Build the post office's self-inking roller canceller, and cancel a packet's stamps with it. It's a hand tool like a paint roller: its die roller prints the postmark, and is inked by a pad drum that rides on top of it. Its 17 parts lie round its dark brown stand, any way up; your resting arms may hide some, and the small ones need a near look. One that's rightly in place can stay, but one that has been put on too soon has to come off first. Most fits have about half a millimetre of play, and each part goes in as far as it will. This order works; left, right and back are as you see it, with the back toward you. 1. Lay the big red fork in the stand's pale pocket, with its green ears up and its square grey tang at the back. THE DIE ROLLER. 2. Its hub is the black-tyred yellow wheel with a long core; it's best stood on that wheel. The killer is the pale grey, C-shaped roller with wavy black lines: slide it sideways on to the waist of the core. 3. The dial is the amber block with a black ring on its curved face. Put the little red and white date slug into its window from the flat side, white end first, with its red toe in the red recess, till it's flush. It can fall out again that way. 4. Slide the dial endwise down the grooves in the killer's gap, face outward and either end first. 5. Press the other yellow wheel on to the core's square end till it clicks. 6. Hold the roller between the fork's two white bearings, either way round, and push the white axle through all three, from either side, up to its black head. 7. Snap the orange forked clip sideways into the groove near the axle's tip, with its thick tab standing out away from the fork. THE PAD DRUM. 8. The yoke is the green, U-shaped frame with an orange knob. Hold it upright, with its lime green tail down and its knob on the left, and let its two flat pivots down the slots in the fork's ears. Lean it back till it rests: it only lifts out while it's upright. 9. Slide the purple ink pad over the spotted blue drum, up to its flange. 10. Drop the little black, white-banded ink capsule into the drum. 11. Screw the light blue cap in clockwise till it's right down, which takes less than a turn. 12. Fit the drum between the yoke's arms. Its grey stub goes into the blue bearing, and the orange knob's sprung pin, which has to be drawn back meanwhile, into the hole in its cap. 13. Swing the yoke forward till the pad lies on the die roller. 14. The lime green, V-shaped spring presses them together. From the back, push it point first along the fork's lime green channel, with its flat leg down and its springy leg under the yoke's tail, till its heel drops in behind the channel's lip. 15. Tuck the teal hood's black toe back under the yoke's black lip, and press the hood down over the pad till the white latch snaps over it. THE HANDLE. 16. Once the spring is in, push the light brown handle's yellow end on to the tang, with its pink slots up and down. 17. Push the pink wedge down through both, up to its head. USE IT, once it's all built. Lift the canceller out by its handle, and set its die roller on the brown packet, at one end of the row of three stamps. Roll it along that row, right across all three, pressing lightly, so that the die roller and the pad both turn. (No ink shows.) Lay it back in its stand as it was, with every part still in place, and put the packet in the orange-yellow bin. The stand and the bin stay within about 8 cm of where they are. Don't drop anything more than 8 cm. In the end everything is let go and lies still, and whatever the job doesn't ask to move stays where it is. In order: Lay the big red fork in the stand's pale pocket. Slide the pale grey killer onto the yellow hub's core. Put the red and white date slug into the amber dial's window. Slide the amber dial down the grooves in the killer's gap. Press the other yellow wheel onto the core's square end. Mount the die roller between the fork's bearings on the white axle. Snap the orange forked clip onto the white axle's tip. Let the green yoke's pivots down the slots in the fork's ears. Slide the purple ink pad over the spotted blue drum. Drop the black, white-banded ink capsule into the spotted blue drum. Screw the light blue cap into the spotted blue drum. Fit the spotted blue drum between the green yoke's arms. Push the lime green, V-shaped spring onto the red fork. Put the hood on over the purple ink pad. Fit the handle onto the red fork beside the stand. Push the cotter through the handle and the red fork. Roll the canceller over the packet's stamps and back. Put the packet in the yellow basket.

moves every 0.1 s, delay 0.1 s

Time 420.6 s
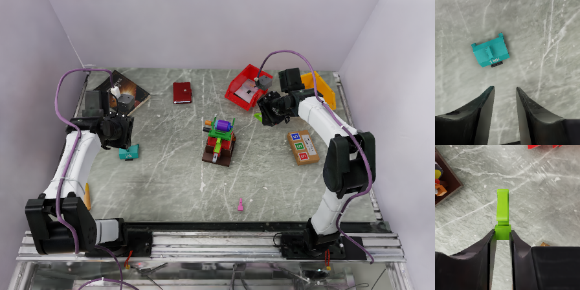C559 R549711402463582543576500565018 L432704375514582555597500474029

R473479482503522501490
R475478488504518502490
R476479488504520502490
R478483486503522502490
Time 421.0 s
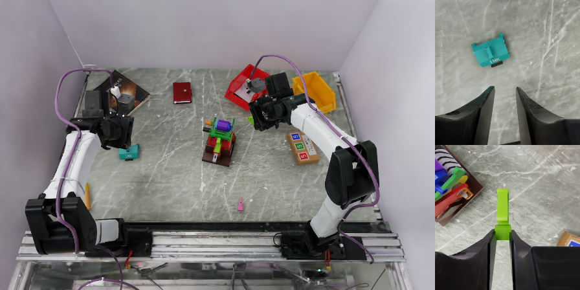C559 R540706395468581549584500554018 L432704375514582555597500474029

R475485480502524501490
R479488484502519501490
R480487484502520501490
R481488484502523501490
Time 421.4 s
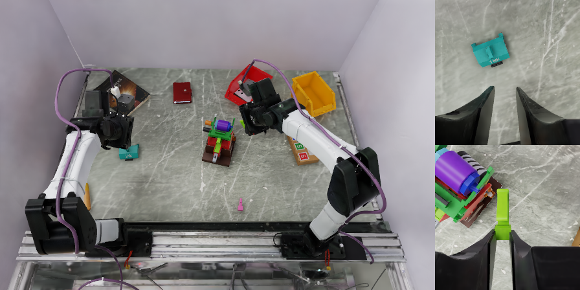C559 R532703387475582552591500542018 L432704375514582555597500474029

R477487480502525500490
R469484476503525501490
R468480478505526502490
R471480483505528502490
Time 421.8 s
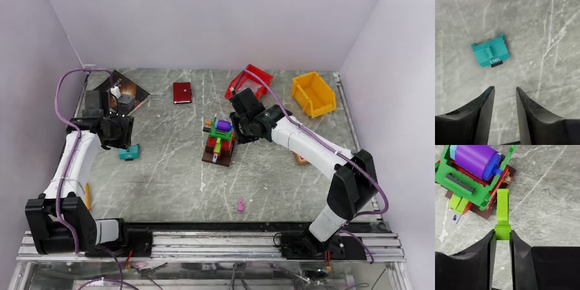C559 R523702377486583554596499527018 L432704375514582555597500474029

R472486483505529502490
R471494482503530500490
R474501482502528499490
R473508482502528498490
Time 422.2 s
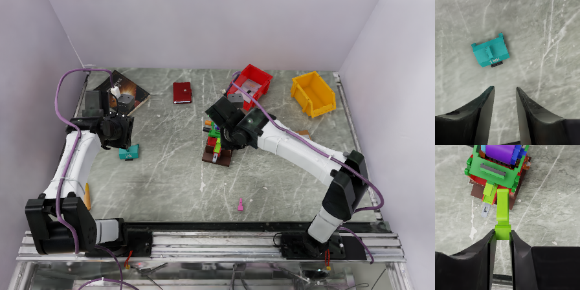C559 R512698368495582556600501506018 L432704375514582555597500474029

R474512483503529499490
R480510490504525499490
R486516498505521498490
R493520507505517498490
